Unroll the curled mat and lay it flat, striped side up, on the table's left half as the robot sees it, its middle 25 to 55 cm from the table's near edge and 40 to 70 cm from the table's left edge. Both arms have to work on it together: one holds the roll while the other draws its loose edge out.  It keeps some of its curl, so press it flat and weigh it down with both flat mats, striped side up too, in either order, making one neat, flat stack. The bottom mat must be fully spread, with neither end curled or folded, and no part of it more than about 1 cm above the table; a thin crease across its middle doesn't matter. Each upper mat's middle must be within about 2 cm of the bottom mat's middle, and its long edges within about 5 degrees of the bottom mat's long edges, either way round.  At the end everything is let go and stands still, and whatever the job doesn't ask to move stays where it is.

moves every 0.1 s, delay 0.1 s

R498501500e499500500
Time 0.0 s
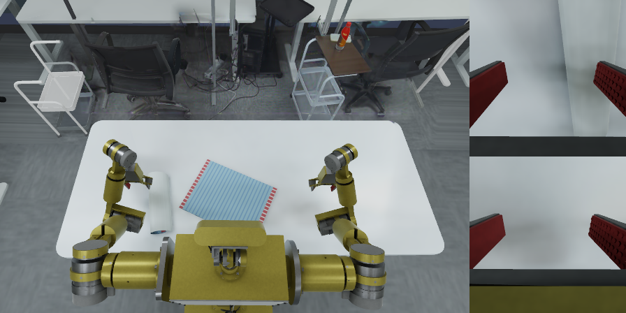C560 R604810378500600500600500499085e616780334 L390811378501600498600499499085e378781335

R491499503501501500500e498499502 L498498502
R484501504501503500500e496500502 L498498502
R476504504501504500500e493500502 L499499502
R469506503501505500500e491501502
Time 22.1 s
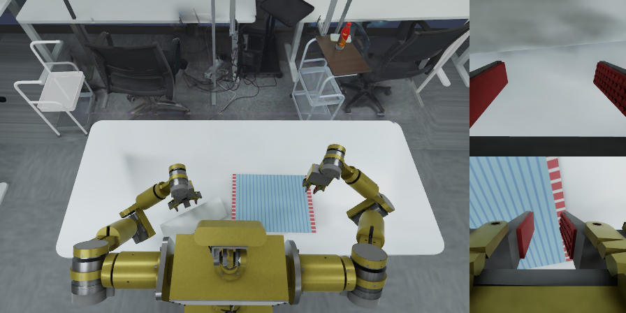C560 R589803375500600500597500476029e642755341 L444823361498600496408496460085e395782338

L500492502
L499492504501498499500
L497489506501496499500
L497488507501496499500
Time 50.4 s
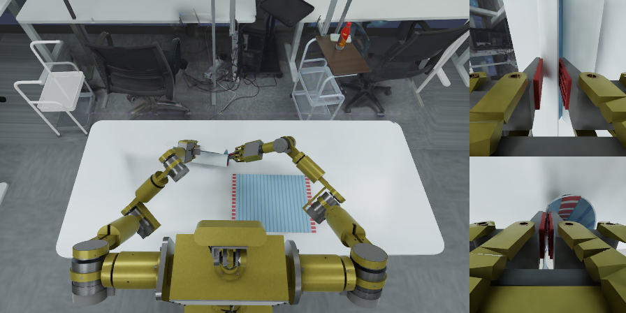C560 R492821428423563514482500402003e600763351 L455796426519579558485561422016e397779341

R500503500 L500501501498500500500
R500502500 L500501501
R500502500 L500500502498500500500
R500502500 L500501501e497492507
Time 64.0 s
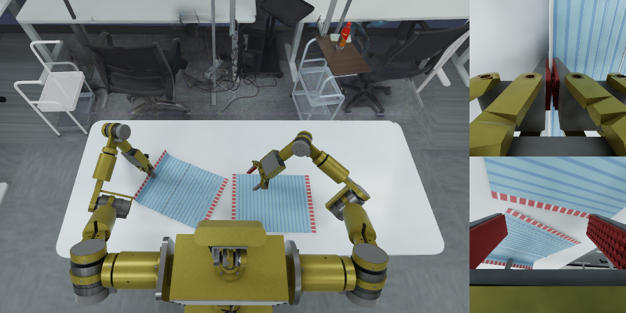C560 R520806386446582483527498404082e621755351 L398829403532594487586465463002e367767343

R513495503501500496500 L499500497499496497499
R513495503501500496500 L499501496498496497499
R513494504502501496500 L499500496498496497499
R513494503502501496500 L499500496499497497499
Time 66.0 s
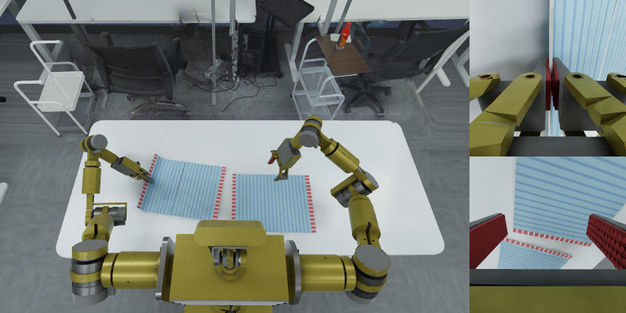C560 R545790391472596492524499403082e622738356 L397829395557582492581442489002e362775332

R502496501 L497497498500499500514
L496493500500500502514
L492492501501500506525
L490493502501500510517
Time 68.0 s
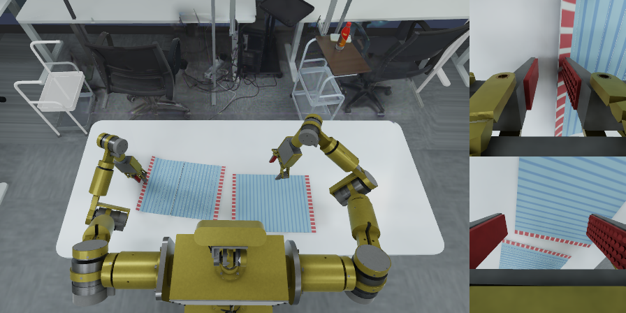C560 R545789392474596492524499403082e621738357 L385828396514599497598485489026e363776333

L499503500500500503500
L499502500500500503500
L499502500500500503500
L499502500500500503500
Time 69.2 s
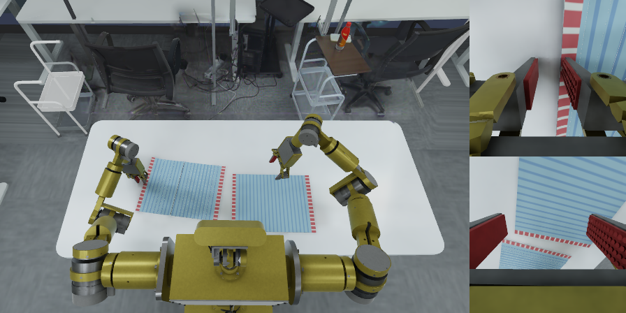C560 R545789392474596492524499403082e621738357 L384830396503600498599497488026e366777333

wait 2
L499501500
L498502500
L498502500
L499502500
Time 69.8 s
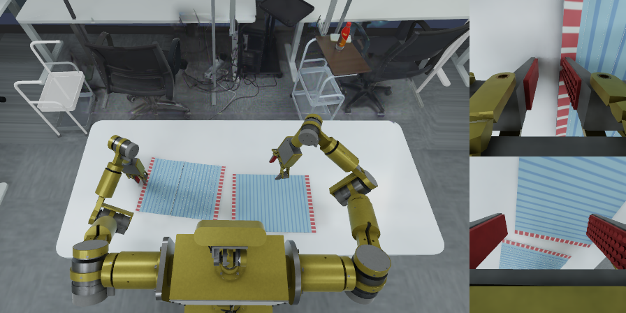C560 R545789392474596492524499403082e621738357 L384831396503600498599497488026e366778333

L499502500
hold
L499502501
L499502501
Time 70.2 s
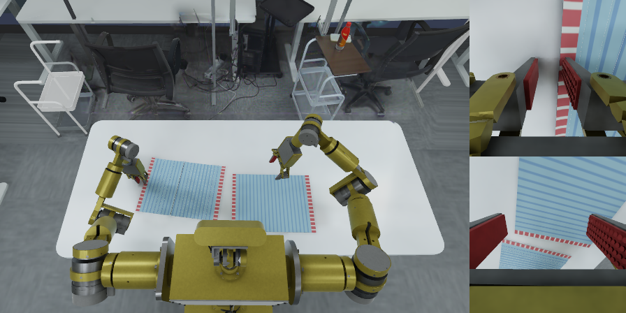C560 R545789392474596492524499403082e621738357 L384831396503600498599497489026e366778333

L500502500
L500503500
L500503500
L500503500
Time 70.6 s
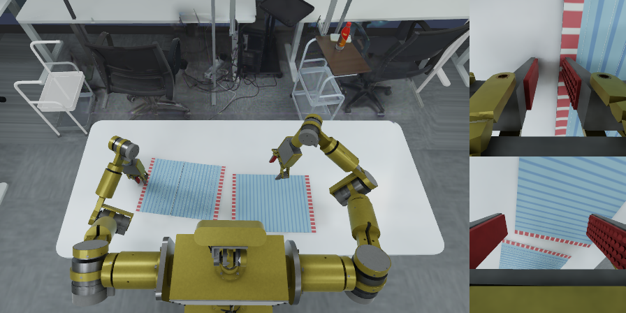C560 R545789392474596492524499403082e621738357 L384832396503600498599497489026e366778333

L500503500
L500500500
L500500500
L500500500
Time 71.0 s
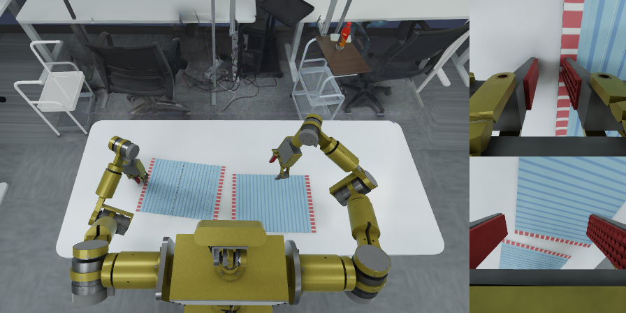C560 R545789392474596492524499403082e621738357 L384832396503600498599497489026e366777333

L500499500
L500498499
hold
L500477500
L500454500
L500445503
L500445503
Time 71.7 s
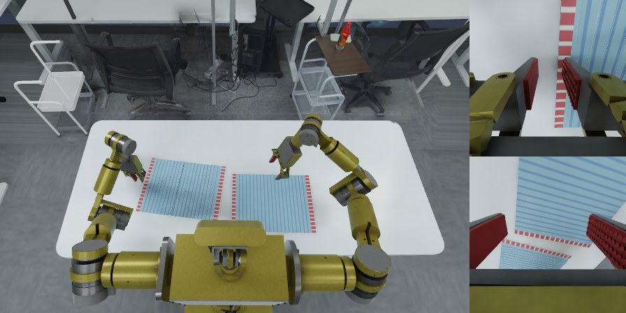C560 R545789392474596492524499403082e621738357 L383817395502600497599498489026e366772338

L506451502
L513457501
L509476501
L503493502
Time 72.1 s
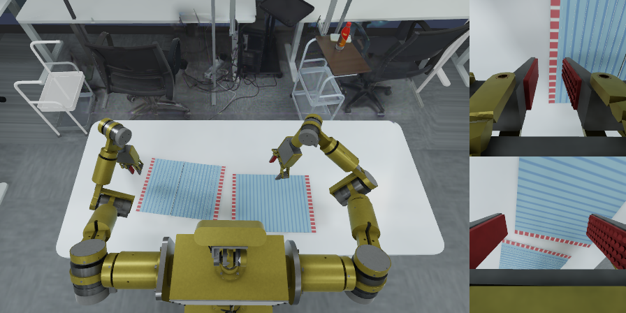C560 R545789392474596492524499403082e621738357 L386800396502600498599498488026e369765345

hold
hold
L506502501e502501501
L522509504499500499500e510502503
L543517506498499499500e520504505
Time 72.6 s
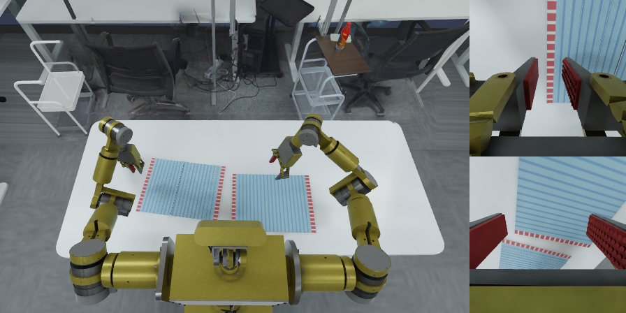C560 R545789392474596492524499403082e621738357 L390802397503600498599497489026e373765346

L564524505498498499500e530506506
L582529502498499499500e538507506
L595532496498499499500e545506506
L604531489498499499500e550505504
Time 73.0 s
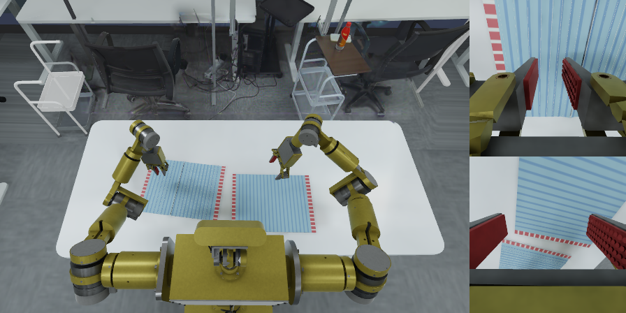C560 R545789392474596492524499403082e621738357 L423814398504600495600495493026e387767348

L609529481499499498500e553503502
L609524474500499498500e553501499
L605520468501499498500e553498497
L596514465502499498500e549497494
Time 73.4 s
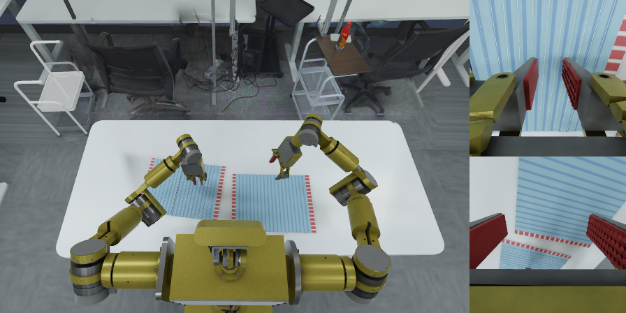C560 R545789392474596492524499403082e621738357 L468824388507600496600492497026e407767348

L583510465502499497500e543496493
L568506469502499497500e535495493
L550503476502499498500e527495494
L529501485e516496496
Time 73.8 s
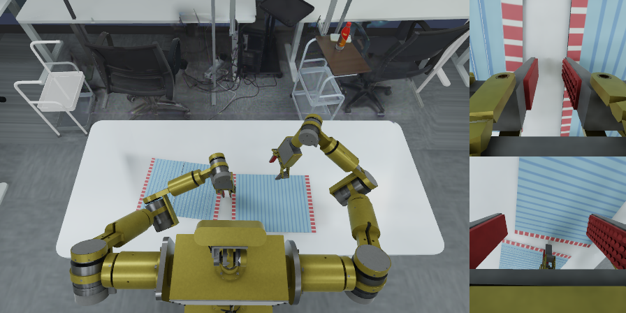C560 R545789392474596492524499403082e621738357 L498827375511599499599489499026e422766346

L510500494e506499499
hold
hold
hold
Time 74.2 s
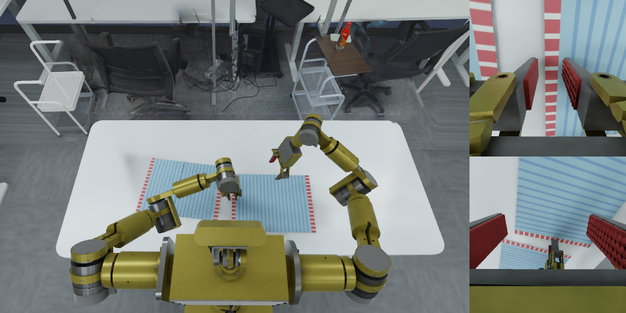C560 R545789392474596492524499403082e621738357 L500828374511599499599489499026e425765345

hold
L500501500
L501502500
L501502500
L500503500
L500503500
L501502500
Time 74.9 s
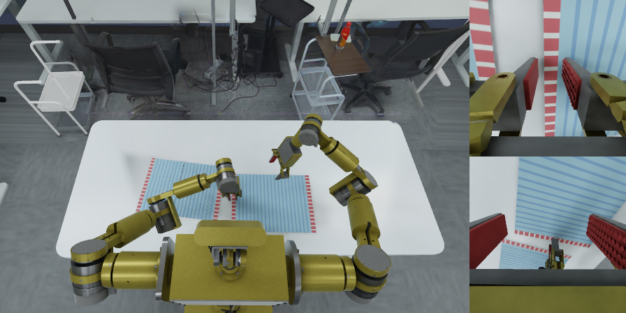C560 R545789392474596492524499403082e621738357 L500828373511599499599489499026e425766345

L501502500500500499500
L500503499
hold
L500502500
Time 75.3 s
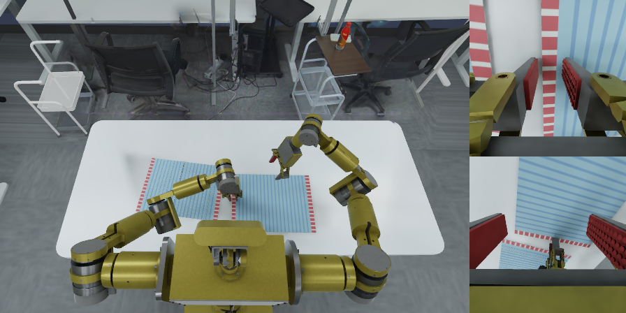C560 R545789392474596492524499403082e621738357 L501829373512599499599488499026e425766345

hold
L500502500
L500503500
L500503500
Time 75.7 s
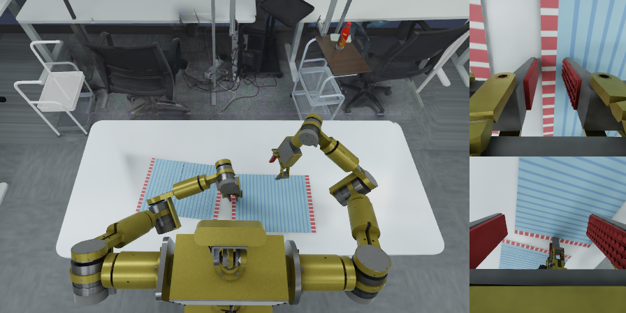C560 R545789392474596492524499403082e621738357 L501830373513599499599487499026e425767344

L500502500
L500502500
L500503501
L500503500
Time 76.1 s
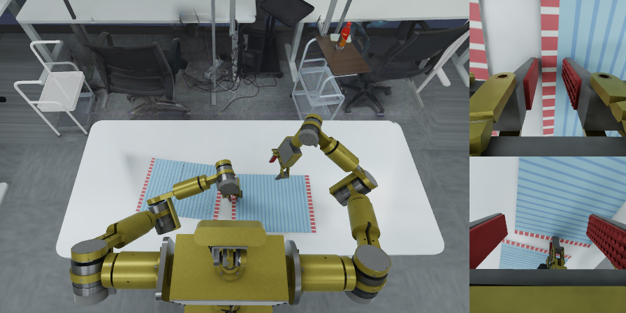C560 R545789392474596492524499403082e621738357 L501831373513599499599487499026e424767344

L499503500
hold
L500501500
L500502500
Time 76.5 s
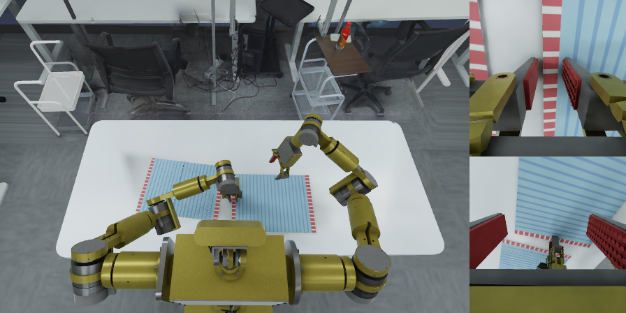C560 R545789392474596492524499403082e621738357 L501832373512599499599488499026e424767344

L500503500
L500503500
L500500500
L500500500
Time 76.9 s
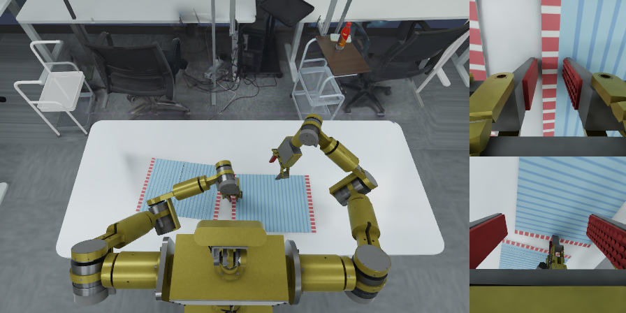C560 R545789392474596492524499403082e621738357 L501832373513599499599487499028e424767344

L499500500
L499499500
L500499499
hold
L500499500500500500473
L500500500500500500473
L500500500500500500484
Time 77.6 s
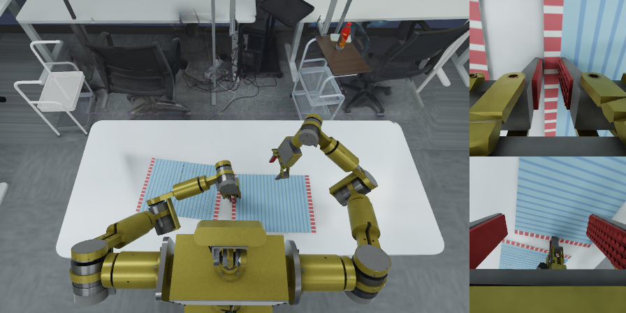C560 R545789392474596492524499403082e621738357 L501832373512599499599488499009e424768344

L500500500500500500493
L500500500500500500492
L500500500500500500492
L500478500
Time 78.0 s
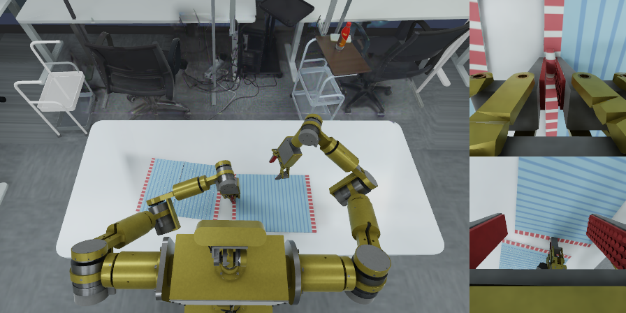C560 R545789392474596492524499403082e621738357 L501832373512599499599488499009e425766345

L500456500
L502469502
L501491501
hold
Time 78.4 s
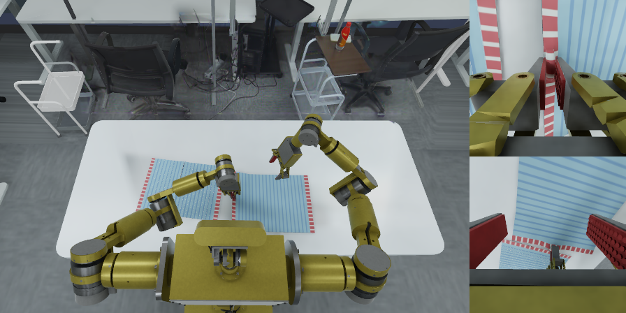C560 R545789392474596492524499403082e621738357 L501821373512599499599488498009e426763346

hold
hold
L491502504e494502501
L466507514499501502492e477507504
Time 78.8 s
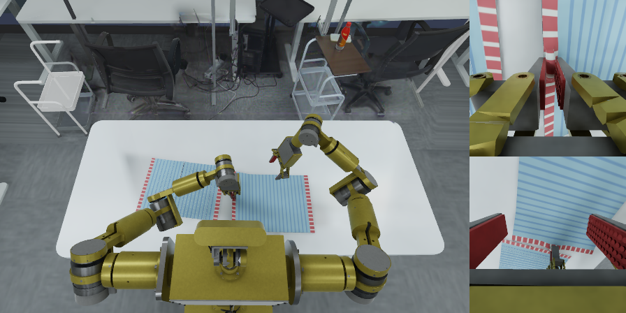C560 R545789392474596492524499403082e621738357 L500821374512599500599488498009e422764347

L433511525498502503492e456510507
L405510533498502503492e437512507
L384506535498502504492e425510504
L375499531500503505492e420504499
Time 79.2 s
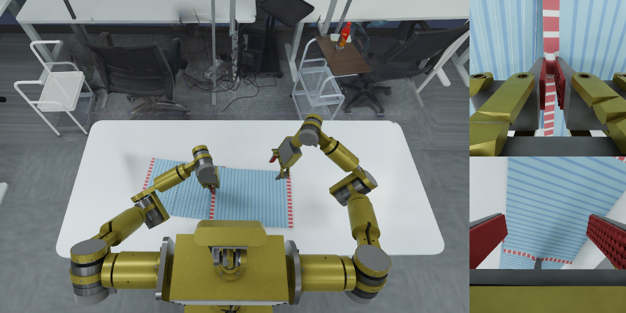C560 R545789392474596492524499403082e621738357 L463825386508600496600492494009e401767348

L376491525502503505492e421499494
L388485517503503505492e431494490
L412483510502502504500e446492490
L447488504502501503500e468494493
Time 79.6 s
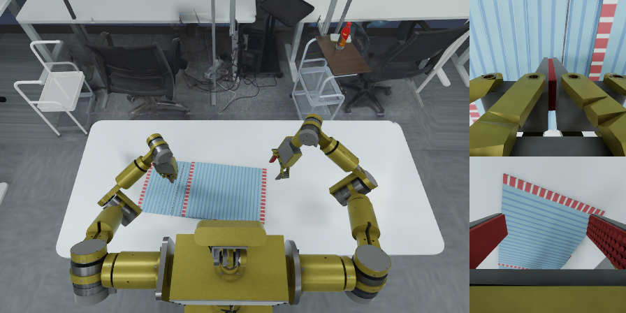C560 R545789392474596492524499403082e621738357 L417820394501600498599499489000e375767346

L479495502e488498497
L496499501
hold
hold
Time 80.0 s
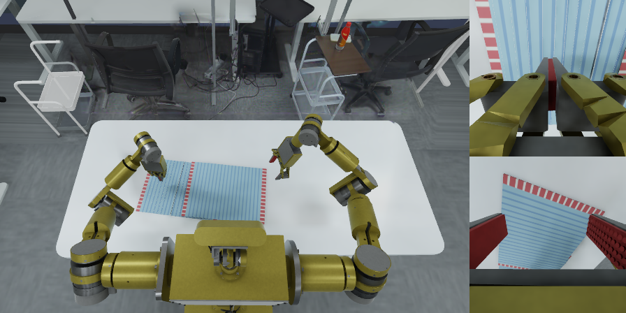C560 R545789392474596492524499403082e621738357 L412818394500600499599500489000e373767345

hold
L518508499499500500500e514505502
L561522495499498500500e546514506
L593528489e569518505
L580520488500500500500e559513502
L537508493e527505500
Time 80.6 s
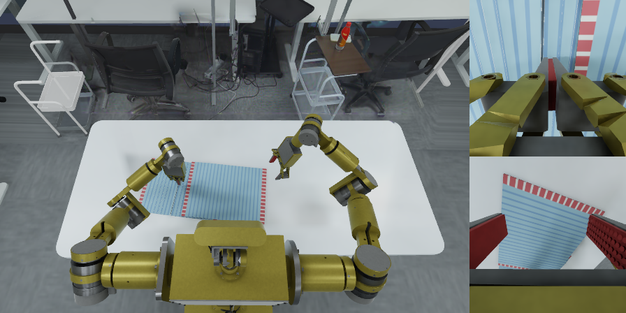C560 R545789392474596492524499403082e621738357 L441827391499600499599501490000e387771347

L508502498
hold
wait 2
L500501500500500500527
L500502500500500499527
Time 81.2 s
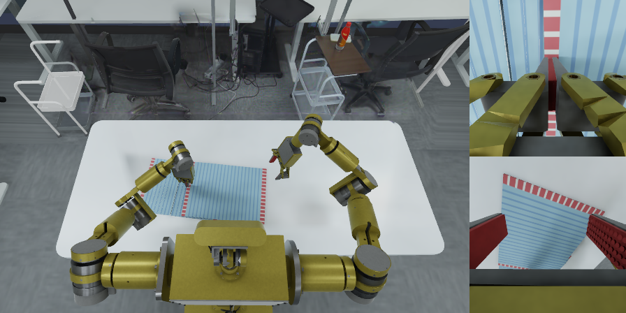C560 R545789392474596492524499403082e621738357 L443827391499600499599501490002e392772347

L499502500500500499525
L499502500500500500507
L500502500
L501502500
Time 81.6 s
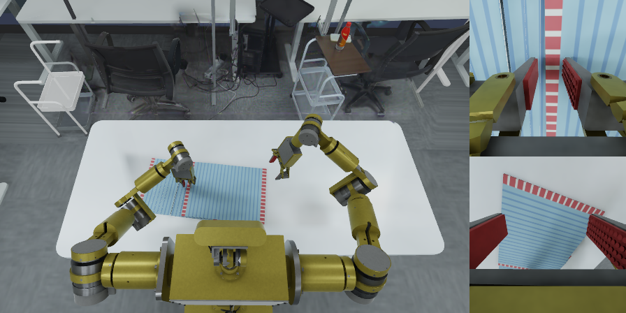C560 R545789392474596492524499403082e621738357 L443828391500600499600500490027e392772346

L500502500
L500503500
L500503500
L500502500
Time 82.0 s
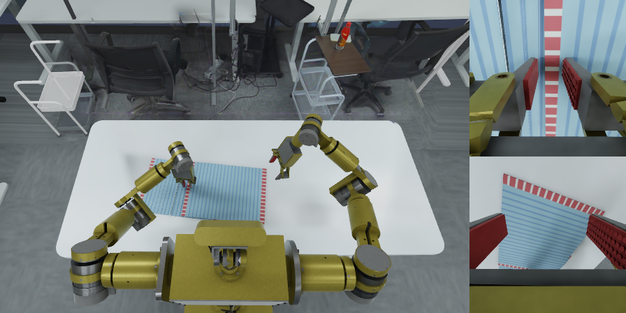C560 R545789392474596492524499403082e621738357 L443829391500600499600500491027e392772346

L500502500
L500502500
L500503500
L500503500
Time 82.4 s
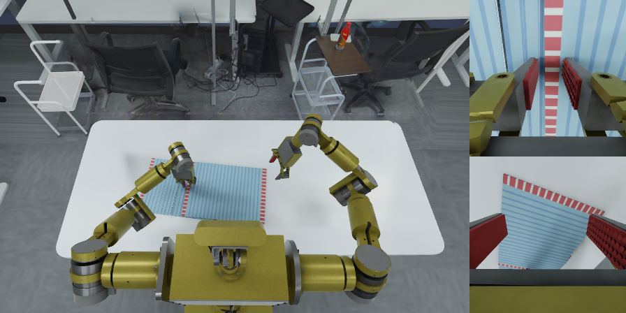C560 R545789392474596492524499403082e621738357 L443830391500600499600500491027e392773346

L500502500
L500502500
L500503500
L500503500
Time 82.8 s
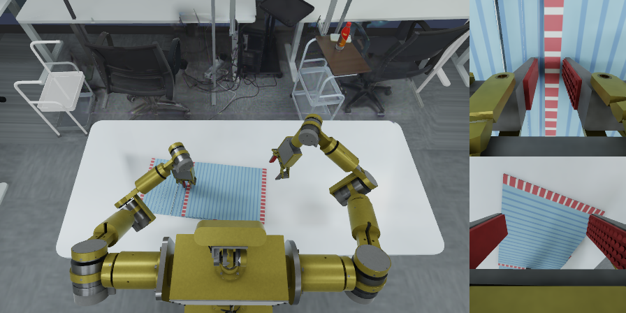C560 R545789392474596492524499403082e621738357 L443831391500600499600500491027e392773345

L500503500
L500500500
L500500500
hold
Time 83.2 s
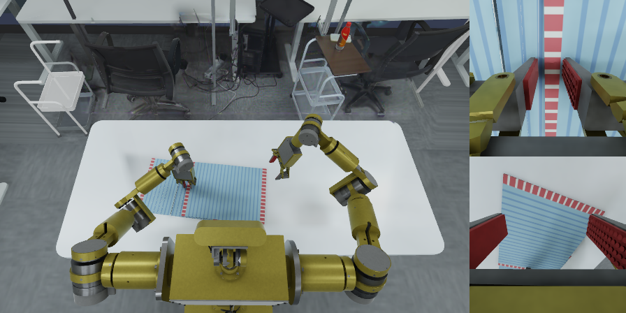C560 R545789392474596492524499403082e621738357 L443831391500600499600500491027e392773345

hold
L500500500500500500474
L500500500500500500474
L499500500500500500483
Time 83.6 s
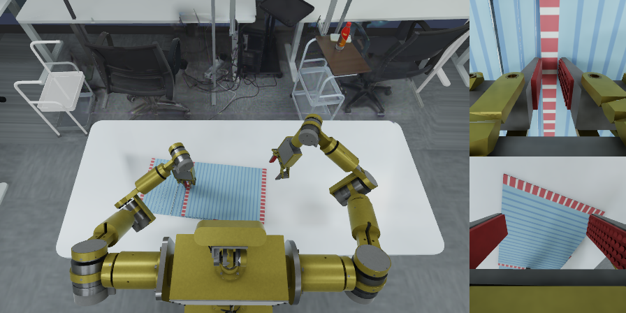C560 R545789392474596492524499403082e621738357 L443831391500600499600500490009e392773345

L498501501500499500492
L500500500500500500492
L500500500500500500492
L500483500
L500466500
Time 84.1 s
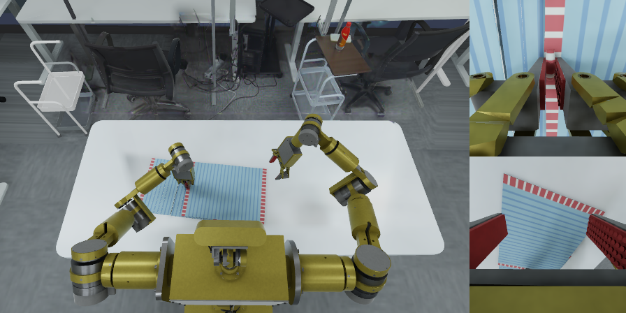C560 R545789392474596492524499403082e621738357 L442829390499600499600501491009e392772346

L501476501
L502493501
hold
hold
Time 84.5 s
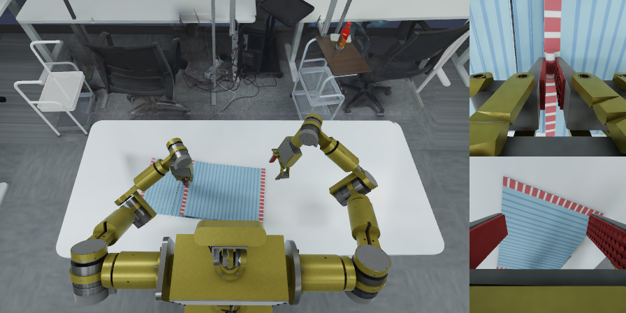C560 R545789392474596492524499403082e621738357 L442823391500600499600500490009e392770348

hold
hold
L494500501
L488500501
L485500501
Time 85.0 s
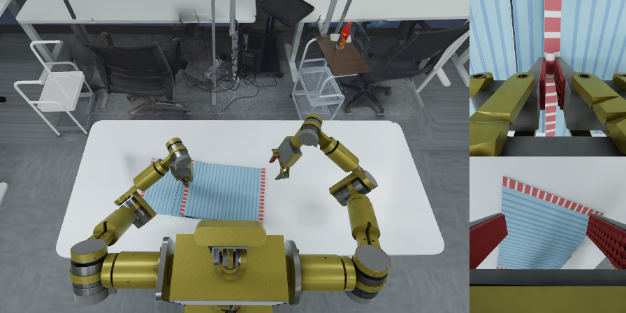C560 R545789392474596492524499403082e621738357 L441823391500600499600500491009e391770347

L488501501
L489500501
L487500501
L485500502
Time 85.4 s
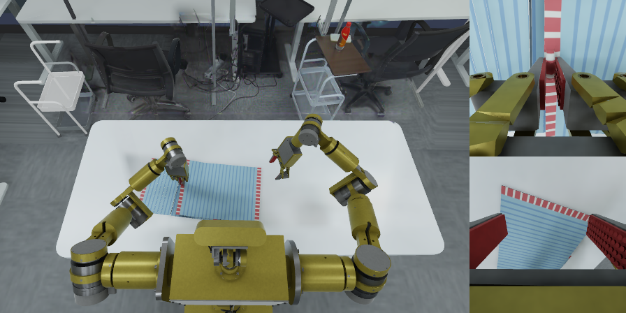C560 R545789392474596492524499403082e621738357 L435823392500600499600500491009e387770347

L485500502500501500492
L486500501
L486500501
L490500501
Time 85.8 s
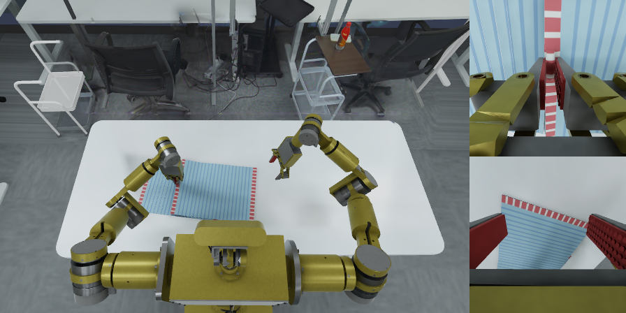C560 R545789392474596492524499403082e621738357 L429823392500600499600500490009e383771346

L489500501
L487500501
L485500501
L486500501
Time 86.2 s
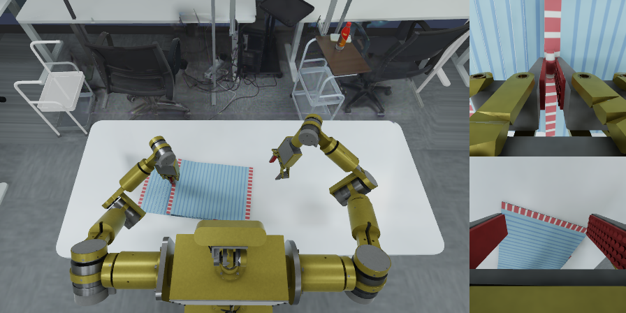C560 R545789392474596492524499403082e621738357 L424823393500600499600500490009e379771345

L486501501
L486500502500501501492
L485500502
L491500501
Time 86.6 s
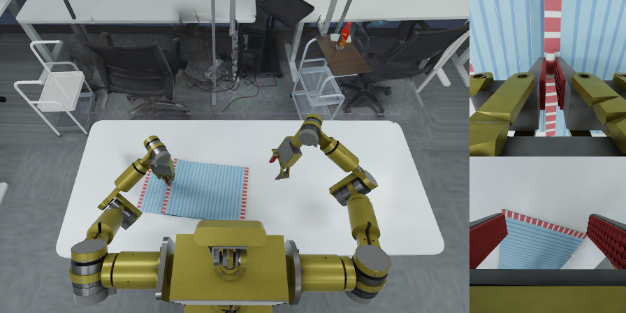C560 R545789392474596492524499403082e621738357 L418823393499600499599501490009e375771344

L491500501
L488500501
L486500501
L486500501
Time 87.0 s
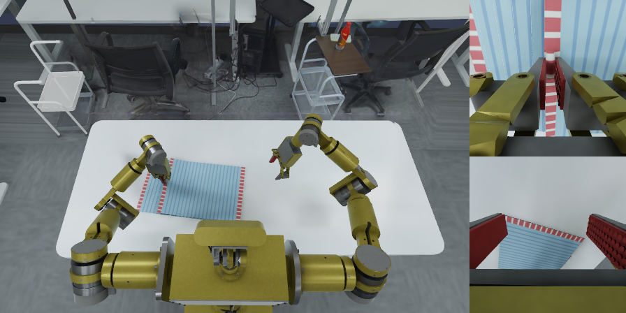C560 R545789392474596492524499403082e621738357 L414823394499600499599501490009e372770343

L485500501
L485500501
L486500502
L491500501
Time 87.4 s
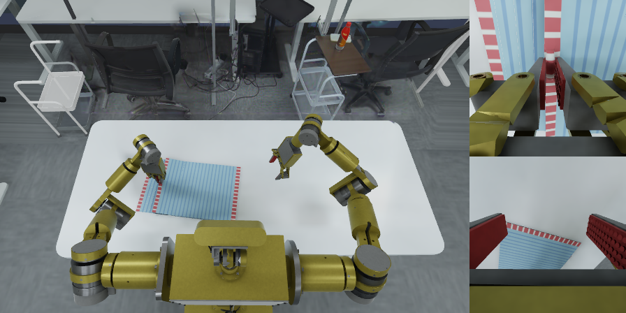C560 R545789392474596492524499403082e621738357 L408823394499600499599501490009e368770342

L491500501
L488500501
L486500501500501500492
L487500501
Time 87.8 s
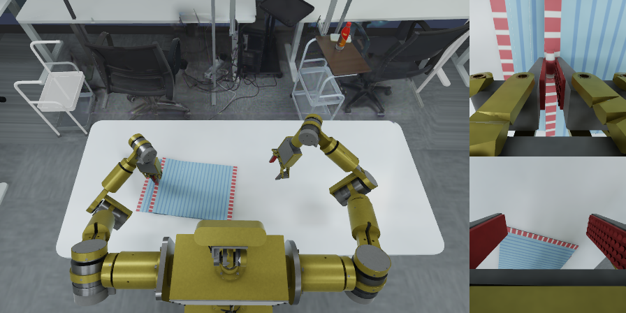C560 R545789392474596492524499403082e621738357 L403823394499600499599501489009e365769341

L488500501
L489500501
L491500501
L492500501
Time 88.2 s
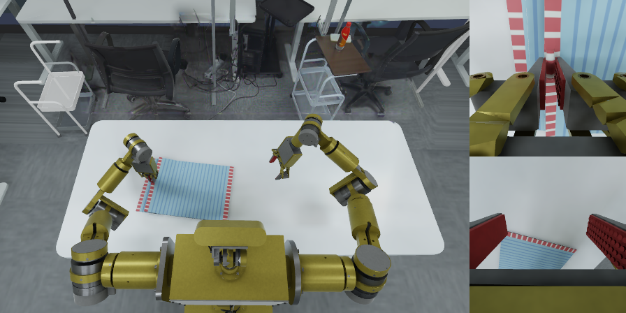C560 R545789392474596492524499403082e621738357 L399823395499600499599501489009e362769340

L493500501
L493500501
L494500500
L494500500
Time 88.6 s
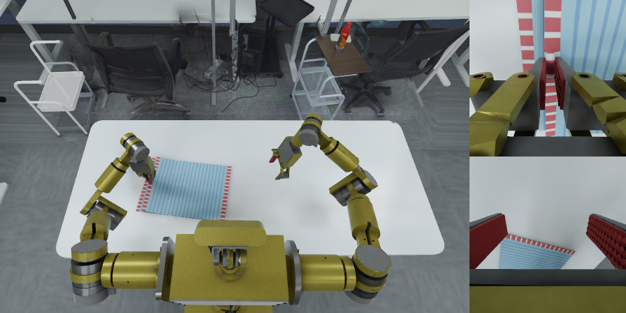C560 R545789392474596492524499403082e621738357 L396823395499600499599501489009e361768339

L495500501
L495500501
L496500500
L496500500
